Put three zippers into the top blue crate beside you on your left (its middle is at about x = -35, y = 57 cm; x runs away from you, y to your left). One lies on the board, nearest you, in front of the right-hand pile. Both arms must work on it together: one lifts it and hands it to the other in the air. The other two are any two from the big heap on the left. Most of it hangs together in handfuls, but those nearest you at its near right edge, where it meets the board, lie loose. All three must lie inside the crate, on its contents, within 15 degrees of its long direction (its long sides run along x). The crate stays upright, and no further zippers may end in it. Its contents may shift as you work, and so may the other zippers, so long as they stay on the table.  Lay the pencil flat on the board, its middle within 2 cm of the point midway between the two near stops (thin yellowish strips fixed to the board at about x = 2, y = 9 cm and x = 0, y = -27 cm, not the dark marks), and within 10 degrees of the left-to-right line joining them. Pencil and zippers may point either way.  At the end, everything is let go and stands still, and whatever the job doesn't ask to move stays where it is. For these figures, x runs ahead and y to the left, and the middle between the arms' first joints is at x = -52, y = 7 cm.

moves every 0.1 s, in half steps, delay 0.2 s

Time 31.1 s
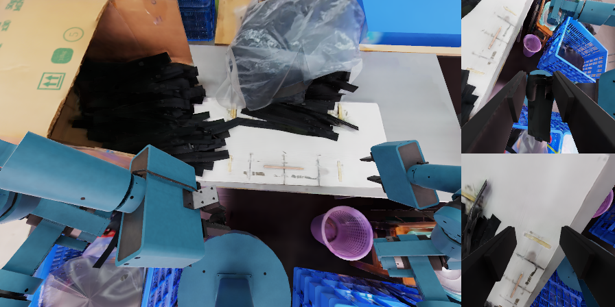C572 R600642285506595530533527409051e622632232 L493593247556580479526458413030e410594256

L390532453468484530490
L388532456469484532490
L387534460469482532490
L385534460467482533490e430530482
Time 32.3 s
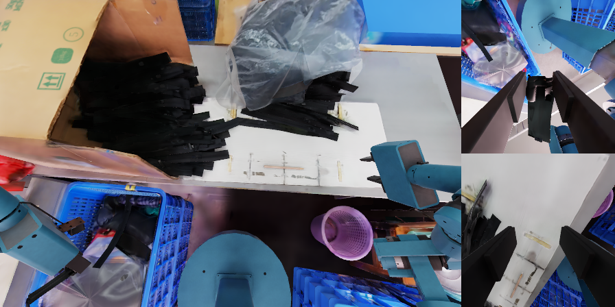C572 R600642285506595530533527409051e622632232 L418616226516582445585461465030e360604242

L393560493487480530490
L401574492491482531490e429504437
L428596491499486529490e447514443
L445610493505490530490
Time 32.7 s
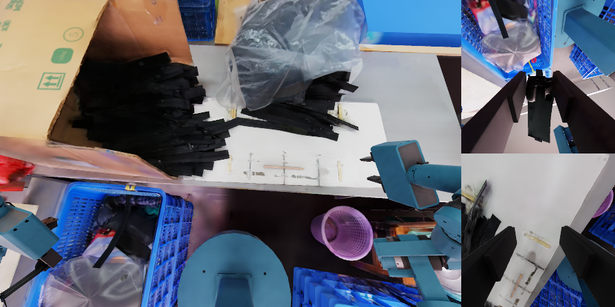C572 R600642285506595530533527409051e622632232 L391630225506579439597481484030e343609228

L464618503507494521490
L478622510508496517490
L492620525514498507490e500546467
L500620535518500500490e498542467
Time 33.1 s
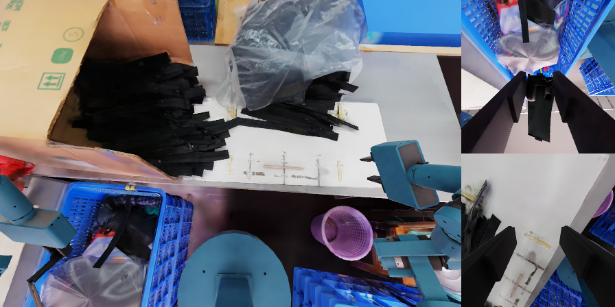C572 R600642285506595530533527409051e622632232 L382652226496583444599498490030e338616220

L498614544523498501490
L501614547526500498490
L503612553532500496490
L502610557534500496490
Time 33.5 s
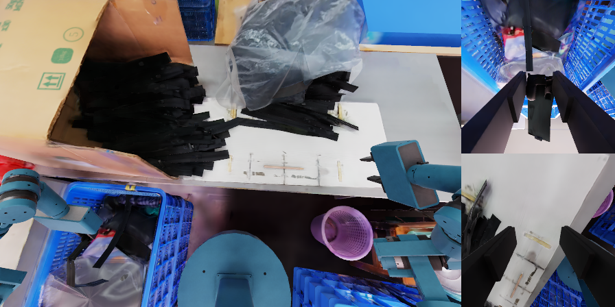C572 R600642285506595530533527409051e622632232 L382681237496592461599500490029e339628211

L502604557536500497490
L500602551541500498490e506554431
L499596548545500497490e503556413
L499592546546500495490
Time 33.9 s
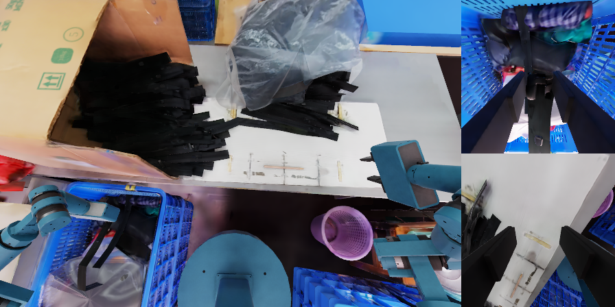C572 R600642285506595530533527409051e622632232 L382701249498599486599501490029e339637201

L500592543548500494490
L500590543549500496490
L503592536547500497490
L501586539544500495490
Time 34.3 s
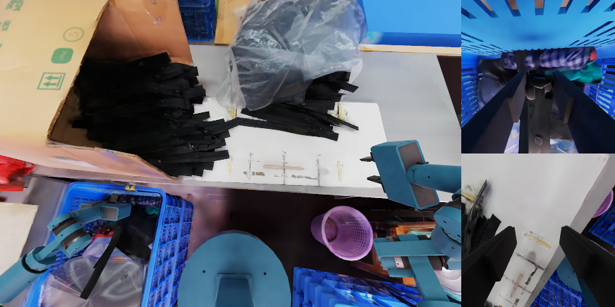C572 R600642285506595530533527409051e622632232 L383721262502597524599501489029e341648181

L502568526532500496490
L500550516522500499490e549536447
L502526508512500499490e532522471
L502508500
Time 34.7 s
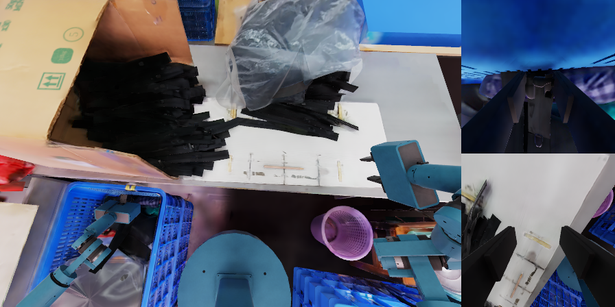C572 R600642285506595530533527409051e622632232 L384736270505585552599501489029e349657163

hold
hold
hold
L500498500500500500514
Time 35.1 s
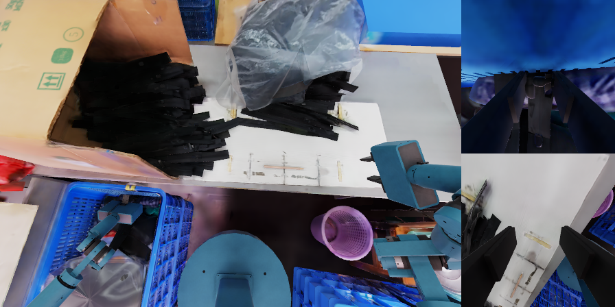C572 R600642285506595530533527409051e622632232 L384739270505584554599501489029e352659160

L500500500500500500513
L500500500500500500510
hold
hold
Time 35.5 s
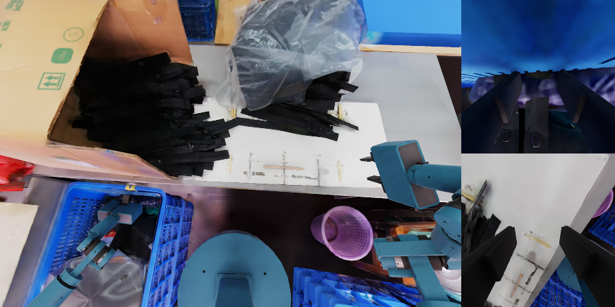C572 R600642285506595530533527409051e622632232 L384739270505584554599501489042e352659160

hold
L499470488480496501500
L498440476459494502500
L499414471451498504500
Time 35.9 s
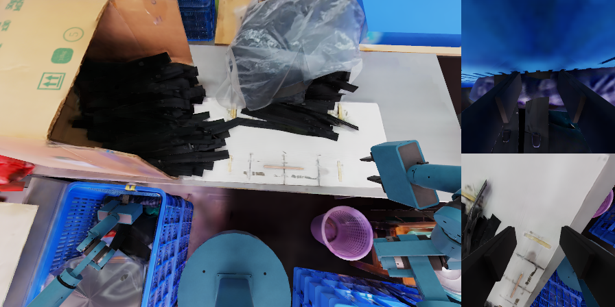C572 R600642285506595530533527409051e622632232 L384738269505586551600501490042e351658163

L502402467444498506500
L510398465441500504500
L514400464443500504500
L530402462455504511500e542480605
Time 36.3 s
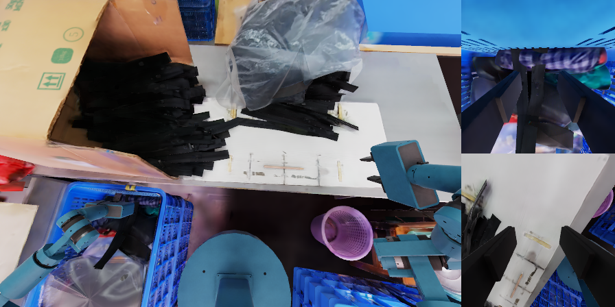C572 R600642285506595530533527409051e622632232 L384721259500599512600500493042e345649186

L546398468469508518500e562494592
L569406471481510521500
L583412475485512524500
L600426490499506513500
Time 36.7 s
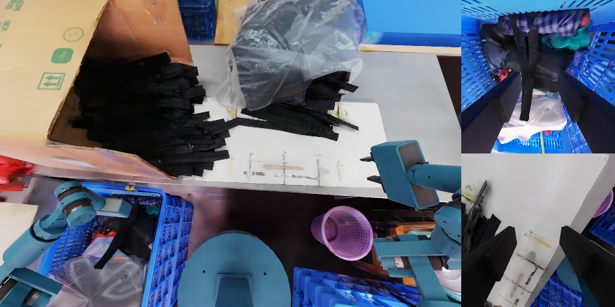C572 R600642285506595530533527409051e622632232 L390700250489597480599509490042e354645209

L614436501513502501500
L616450504516508496500
L625464504513512495500
L628480499508528492500
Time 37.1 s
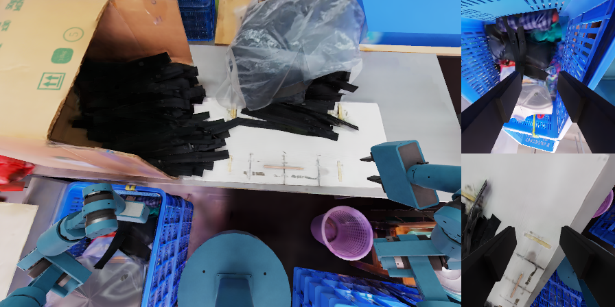C572 R600642285506595530533527409051e622632232 L412684248480596482598517487042e375646223

L630492499507546486500
L627498497507550486500
L625498496507548488500
L618474504508550490500e598496507
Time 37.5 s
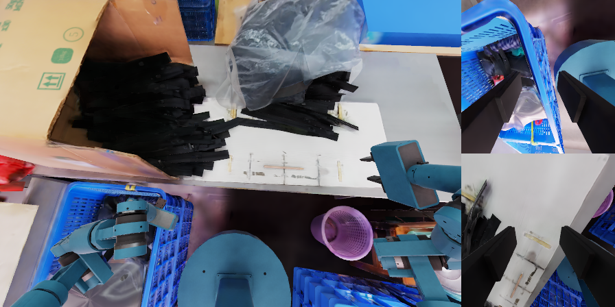C572 R600642285506595530533527409051e622632232 L439681248485599493592512464042e394646229

L614452511508554490500e605488509
L602428520510550491500
L579408530512544497500
L570404542512546499500
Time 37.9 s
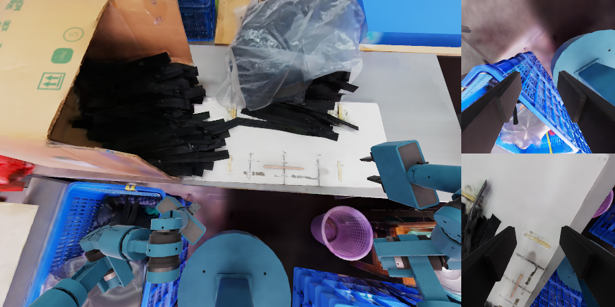C572 R600642285506595530533527409051e622632232 L464674250492600504572509431042e413642233

L569404553514548499500e556422542
L557432581510538500500e539430534
L548460603507528502500
L537476615507524504500
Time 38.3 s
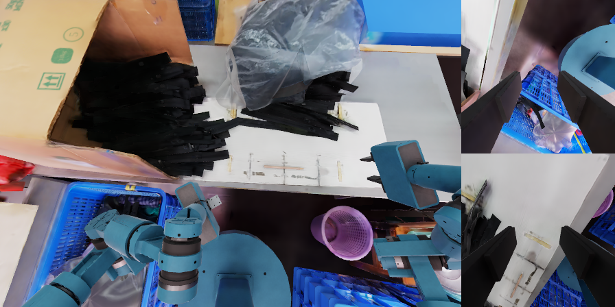C572 R600642285506595530533527409051e622632232 L480655260496599515544515411042e425626243

L532488620505522505500
L529500616501520504500e530448513
L531506610499520502500e542450504
L526512580494514501500
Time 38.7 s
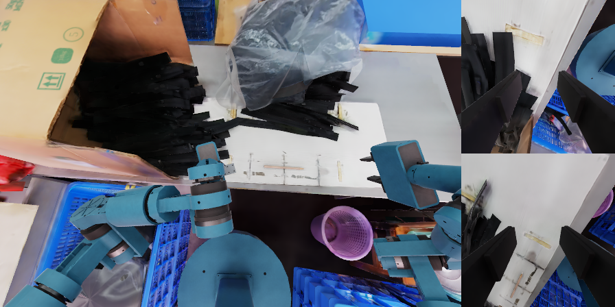C572 R600642285506595530533527409051e622632232 L488651286496598519525520405042e428610249

L520512555492508502500
L507506527496504501500
L501500506
hold
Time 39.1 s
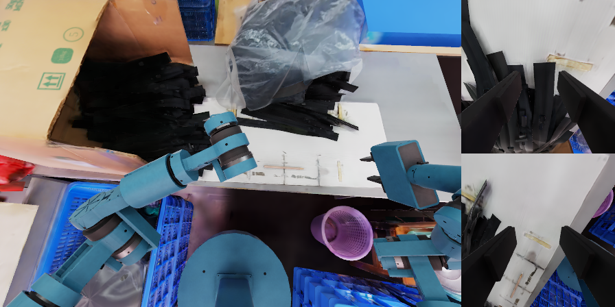C572 R600642285506595530533527409051e622632232 L493653301497599516515517403042e436601250

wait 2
L492512494496494499495
L485526489492488500495
L490528492496492499500
L495524495
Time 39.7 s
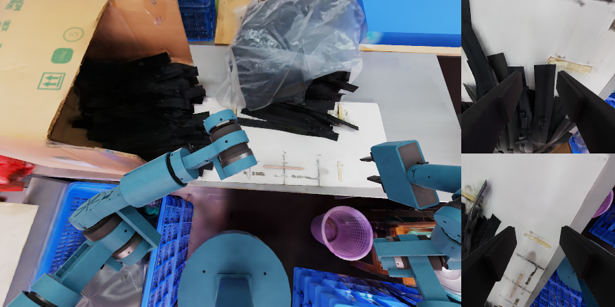C572 R600642285506595530533527409051e622632232 L493654301498599515518515403039e436601250

L498518499
L500514500
L500508500
hold
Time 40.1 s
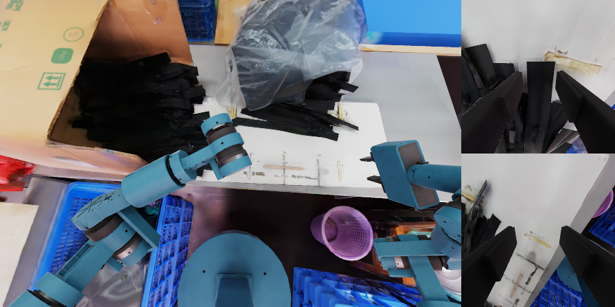C572 R600642285506595530533527409051e622632232 L491659300498599513520513403038e434605250

hold
hold
L500500498498500500462
L500500500498500500462
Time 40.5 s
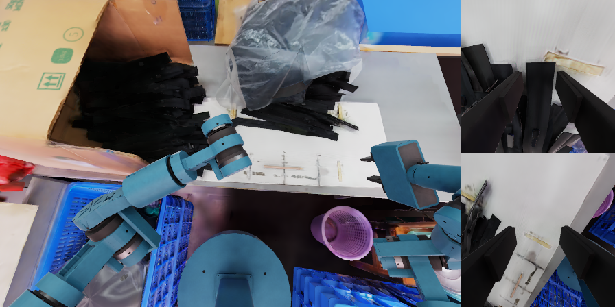C572 R600642285506595530533527409051e622632232 L492659300498599513520513403038e434605249

L500500500500500500471
L500500500500500500471
L500500500500500500471
L528476503509508487490
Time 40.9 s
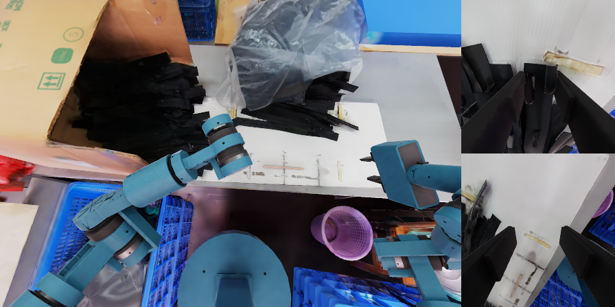C572 R600642285506595530533527409051e622632232 L491659300498599512520512403030e434605249

L554452509517516475490
L576442508518516465490
L594438506516512455490
L589426501511510452490
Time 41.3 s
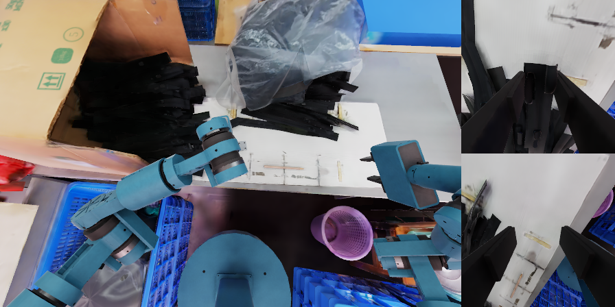C572 R600642285506595530533527409051e622632232 L500653301512597520515518403030e432607250

L579414495507508453490
L565406486505508455490
L552398479505510455490
L530392470497510464490e465480515
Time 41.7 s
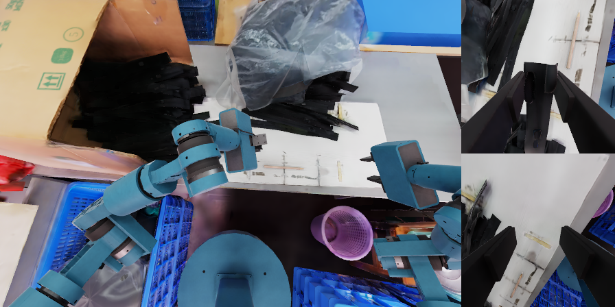C572 R600642285506595530533527409051e622632232 L519635301547585526515521403030e429610249

L509390463491512473490e463456524
L495388462492512477490
L488388460492510477490
L488394460492510477490
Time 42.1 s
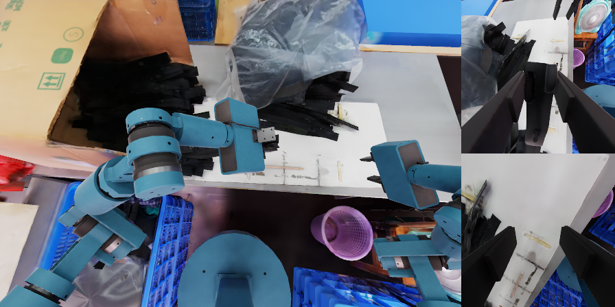C572 R600642285506595530533527409051e622632232 L525612293569570518511514402030e423608251

L488398462493510479490e476468512
L490422469494506485490e476470512
L491446480495504489490
L496472491499504494490
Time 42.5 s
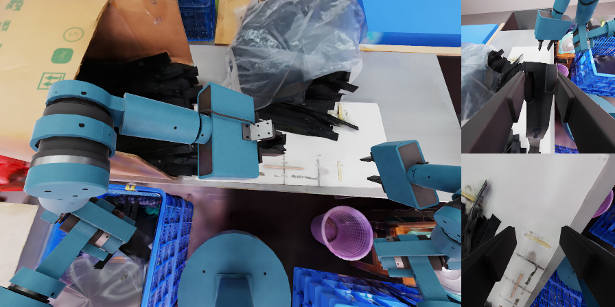C572 R600642285506595530533527409051e622632232 L523590284580559508505507400030e420602253

L500494500
hold
hold
hold
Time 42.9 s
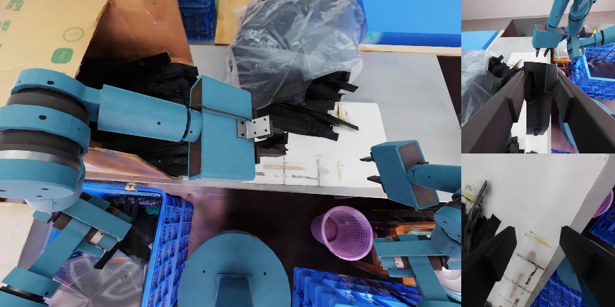C572 R600642285506595530533527409051e622632232 L522585283583556506503505400030e419600254

L477506465486496510490
L454512429470492520490
L440514408465492525490
L433516395460492529490
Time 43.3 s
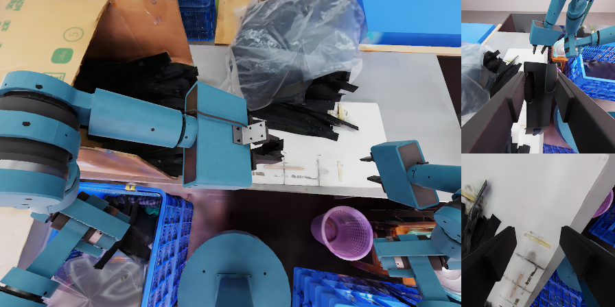C572 R600642285506595530533527409051e622632232 L517586275578562501507493400030e417599255

L426516399458492529490
L421518404458490529490
L407524422463486532490
L394530438467484533490
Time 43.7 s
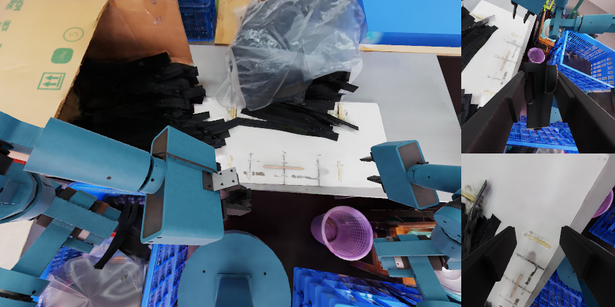C572 R600642285506595530533527409051e622632232 L503590255565575486517467407030e413595256

L388532447467484533490
L388534454469484532490e460518496
L386534454469484534490e459528494
L387534452467484533490
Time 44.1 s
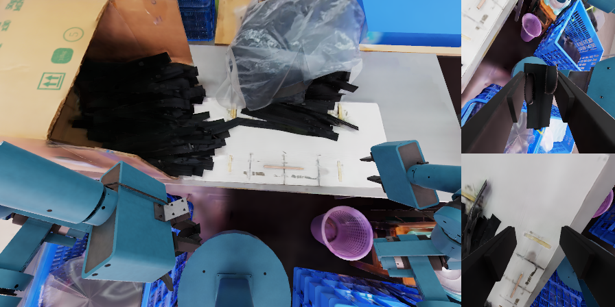C572 R600642285506595530533527409051e622632232 L476598240544584470542450424030e401595256

L382534457467482533490
L382536463467482533490
L378538474475480531490e413528474
L379540485484478529490e409528467
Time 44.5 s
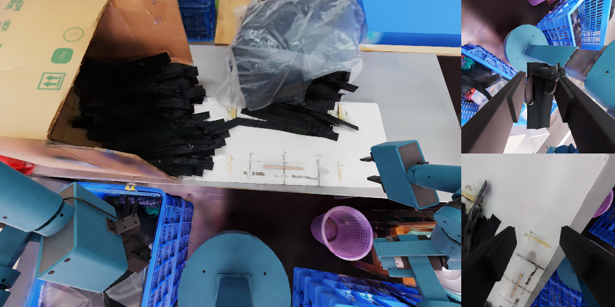C572 R600642285506595530533527409051e622632232 L454604230530584455561446442030e388599254

L380542490486480528490
L377542493486480528490
L377540493486478528490
L377540493486478528490
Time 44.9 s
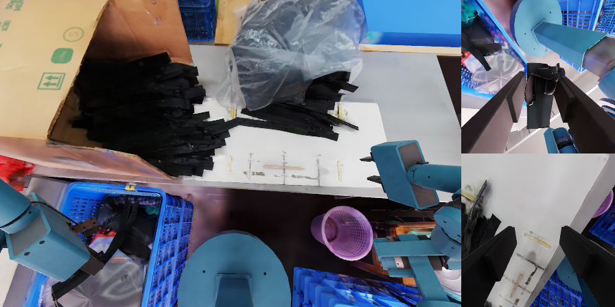C572 R600642285506595530533527409051e622632232 L428613227519583447580455459030e368603246

L379546493486478528490
L381548492486478528490
L385558493490480527490e412494429
L392568496494482526490e420492427
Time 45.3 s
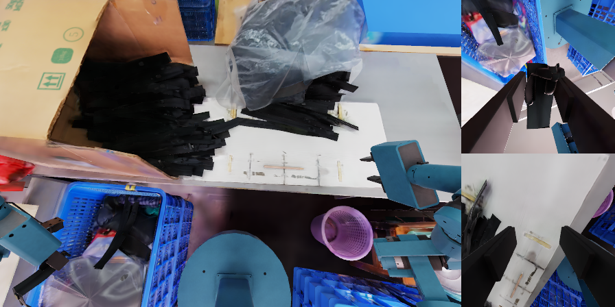C572 R600642285506595530533527409051e622632232 L401622225510580441593471477030e348606234

L394578497500484525490
L403586497503488522490
L416596500503488522490e460518440
L425602504503488522490e464510447
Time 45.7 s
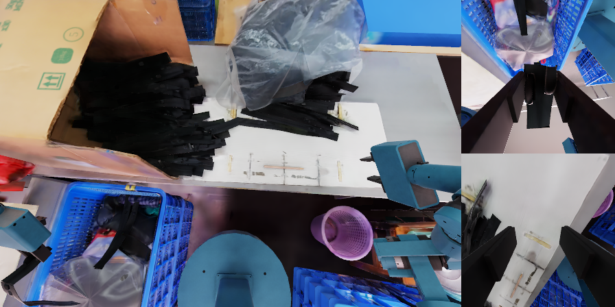C572 R600642285506595530533527409051e622632232 L378638225503580440599488489030e334608219

L453612518511492512490
L481620533519498502490
L496622540520500499490
L501618545523500501490
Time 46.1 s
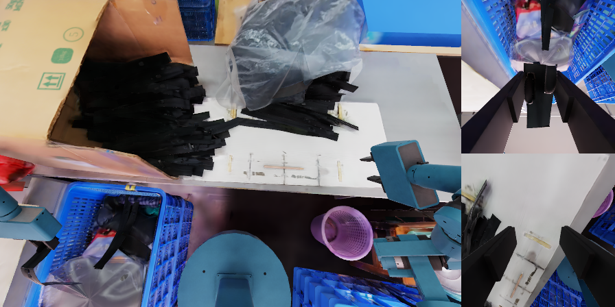C572 R600642285506595530533527409051e622632232 L364661229497585447600500495030e329614209

L502616551529500501490
L502614557535500500490
L501610555536500497490
L501608555539500499490e517564436
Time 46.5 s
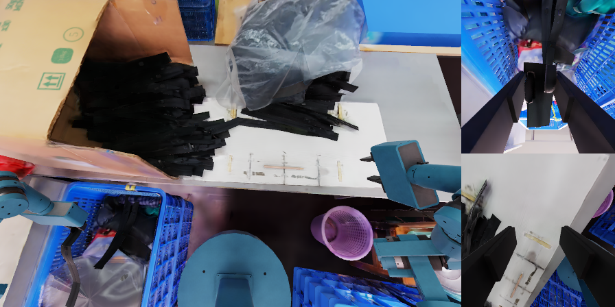C572 R600642285506595530533527409051e622632232 L364687241498594467600501495030e331625201

L501604547545500499490e518570413
L505598544550498496490
L501598539551500498490
L501598537551500498490
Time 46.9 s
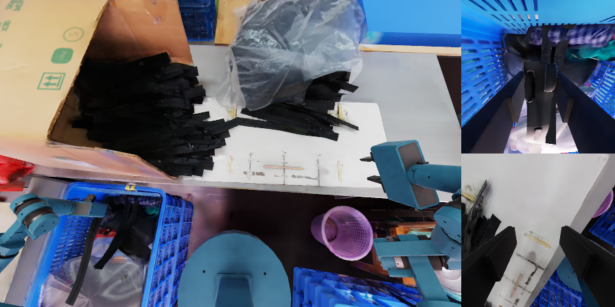C572 R600642285506595530533527409051e622632232 L365710255500600501600501494030e334638187

L502598534549500496490
L502594533547500499490e573570397
L502572524535498500490e571556427
L503554514524498498490
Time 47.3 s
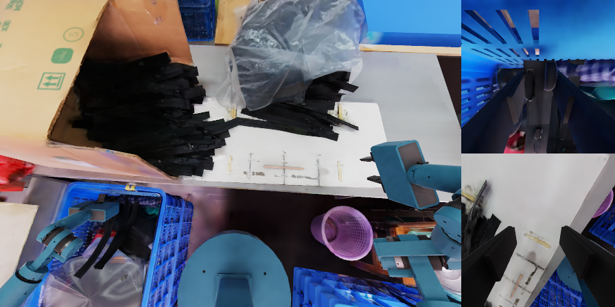C572 R600642285506595530533527409051e622632232 L365729266502591541600501494030e341650165

L502526510512500499490
L500508498
hold
hold
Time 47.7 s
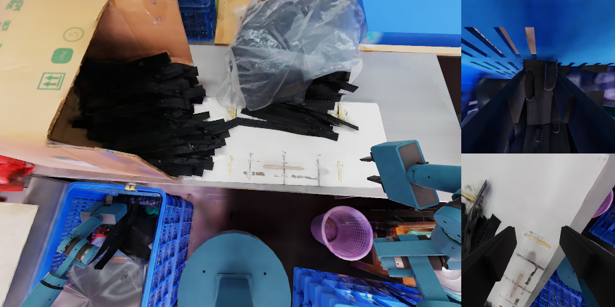C572 R600642285506595530533527409051e622632232 L366739269502584554600501495030e351658155

hold
hold
L500500500500500500514
L500500500500500500513
L500500500500500500509
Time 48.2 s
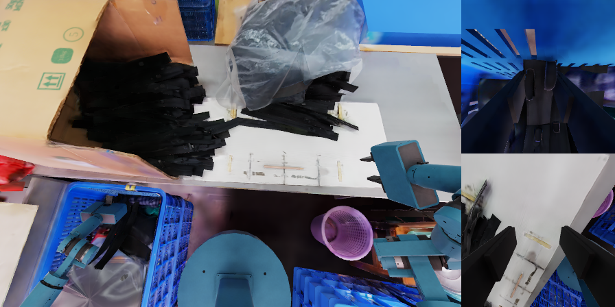C572 R600642285506595530533527409051e622632232 L366739269502584554600501495033e351658155

hold
hold
hold
L497470495482502500500
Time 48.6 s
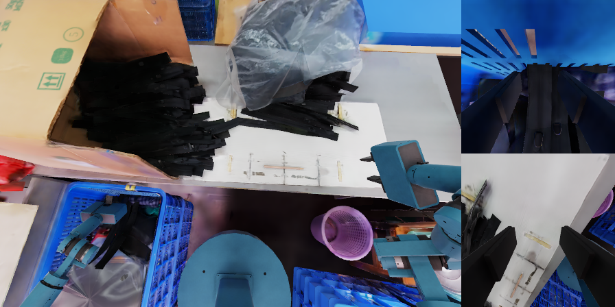C572 R600642285506595530533527409051e622632232 L366739269502584554600501495043e350657156

L493442489463502501500
L498418484453502503500
L499406471445502503500
L508402465445502503500
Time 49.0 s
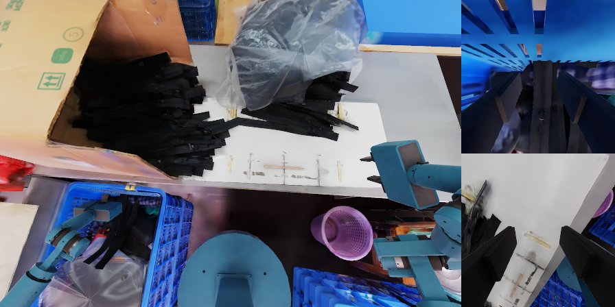C572 R600642285506595530533527409051e622632232 L365731266502593536600501494043e343651167

L511404460443502504500
L519404467459502502510
L525408467476500502510e512486547
L522428474488500501511e512500524
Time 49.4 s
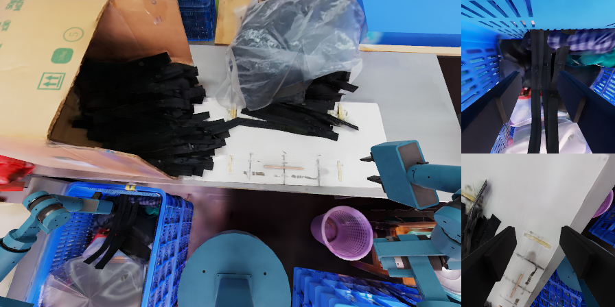C572 R600642285506595530533527409051e622632232 L367711256500600495600500493046e337640191

L522450482496500499508
L510476491
L502494500
hold
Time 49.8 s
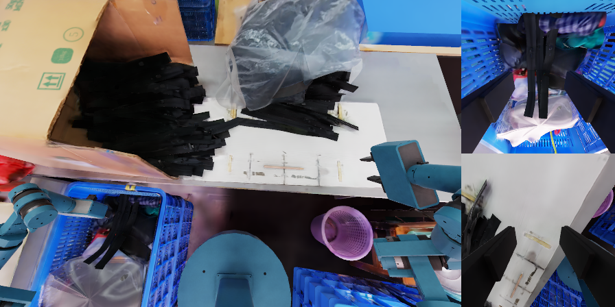C572 R600642285506595530533527409051e622632232 L372697250499599485600500492060e338638198

hold
hold
hold
hold
